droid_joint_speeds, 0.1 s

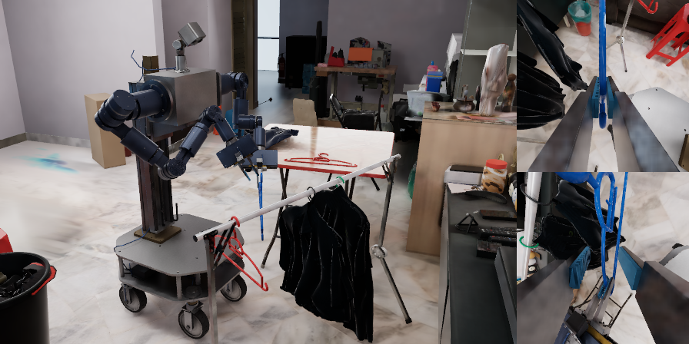R joints 130 -117 27 91 -4 -113 -53, 466 -56 408, 55 10 -83, -72 -45 -53, 34. L joints -95 -104 149 -113 2 88 0, 452 27 335, 32 -55 -77, -85 -52 2, 7. Torso joints 493. Base. Head 17 54. Camera 1380 -1580 1073, -47 81 -34, 86 50 0

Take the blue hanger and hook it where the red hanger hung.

[0.15, 0.04, -0.12, 0.08, 0.24, -0.06, 0.24, 0.63, 0.00, 0.00, 0.00, 0.00, 0.00, 0.00, 0.00, 1.00, 0.000, 0.000, 0.000, 0.00, 0.00, 0.00]
